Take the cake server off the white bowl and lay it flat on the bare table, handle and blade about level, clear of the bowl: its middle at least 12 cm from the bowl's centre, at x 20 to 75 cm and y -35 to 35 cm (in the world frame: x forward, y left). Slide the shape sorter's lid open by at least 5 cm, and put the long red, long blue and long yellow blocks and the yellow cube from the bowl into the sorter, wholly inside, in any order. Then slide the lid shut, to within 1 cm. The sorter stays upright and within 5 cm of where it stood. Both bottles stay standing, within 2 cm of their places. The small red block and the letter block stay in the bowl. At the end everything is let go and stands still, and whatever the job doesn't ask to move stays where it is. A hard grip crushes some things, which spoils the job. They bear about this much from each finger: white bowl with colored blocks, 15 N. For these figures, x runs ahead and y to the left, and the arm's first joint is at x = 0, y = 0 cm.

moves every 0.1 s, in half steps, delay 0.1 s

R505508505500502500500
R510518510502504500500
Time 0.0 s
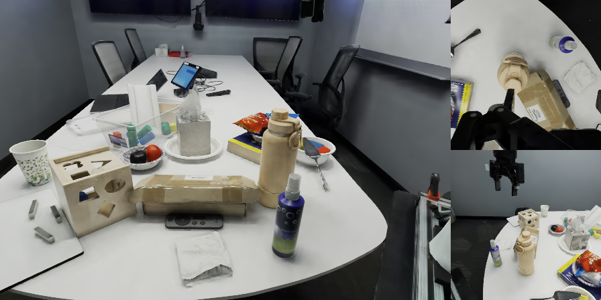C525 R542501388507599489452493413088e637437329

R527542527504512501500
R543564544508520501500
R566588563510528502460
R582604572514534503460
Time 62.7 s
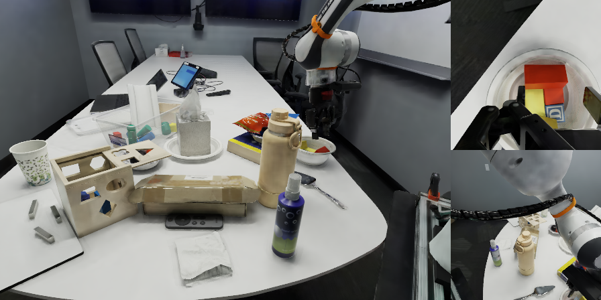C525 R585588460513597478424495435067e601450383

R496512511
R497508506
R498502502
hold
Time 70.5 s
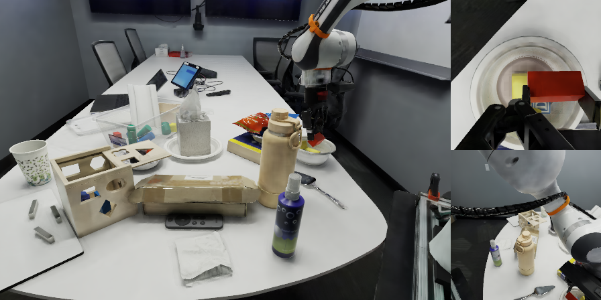C525 R578586458511598482432494427058e600448380

R387372453497442516490
R381378448499442516490
R378390443499440516490
R375398440499440516490
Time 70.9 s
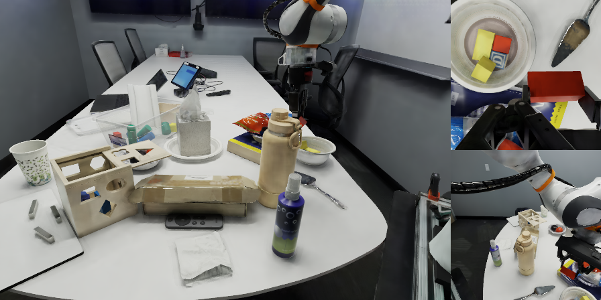C525 R559570452507599486456490411058e602443371

R373408440501440516490
R370414442501440516490
R368420441503440517490
R366424441503438515490
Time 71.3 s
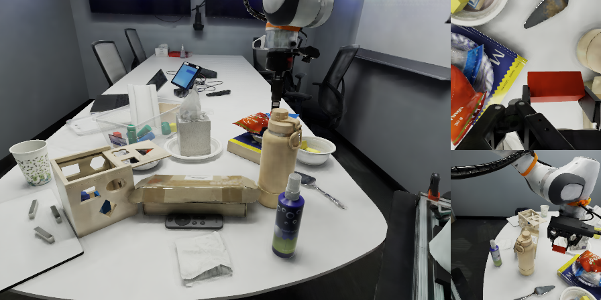C525 R538560442501599490486490402058e601441364

R363432440505438515490
R361438440505438515490
R356446441507440516490
R354452443509440516490
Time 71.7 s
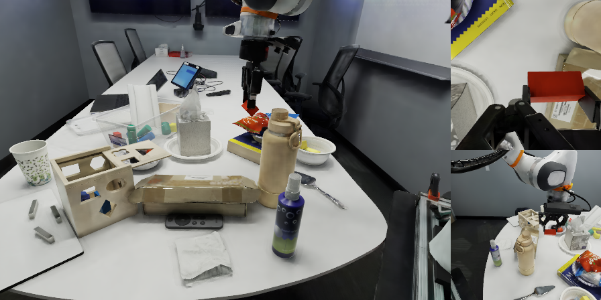C525 R516553431496600493518493402058e599440361

R349462446512440514490
R347472447512440514490
R345482449512440512490
R344490451514440511490
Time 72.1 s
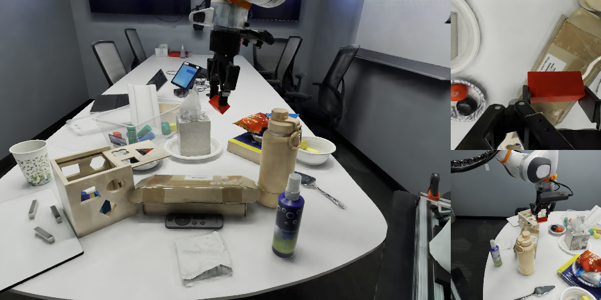C525 R495548418489599496546501411057e595441359

R344498455517440509490
R342502455519440510490
R342508455521442510490
R340512454521442510490
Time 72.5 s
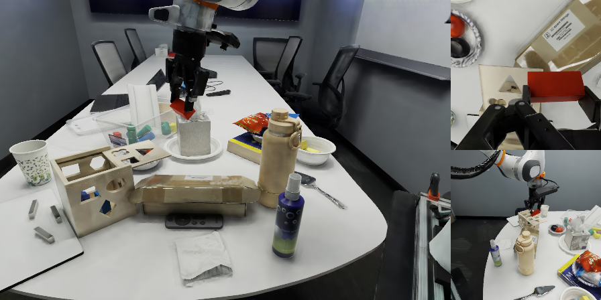C525 R473548406483599499569511429057e586445361

R340520454521444508490
R339526456521446508490
R339534456523448506490
R339542458523448506490
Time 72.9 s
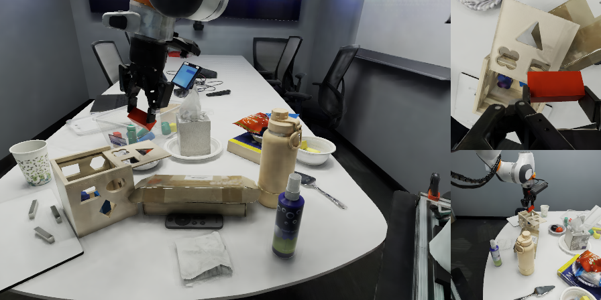C525 R451552394477597502585521452057e575453362

R352548467521454506490
R364552475519460506490
R395546495516472503490
R421536510514480503490
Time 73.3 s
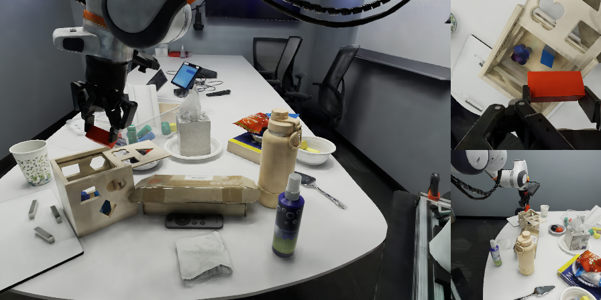C525 R433560384473596504593527474057e563463363

R449518523510488502490
R468502531510494500490
R480492531508496499490
R485488528508498499490
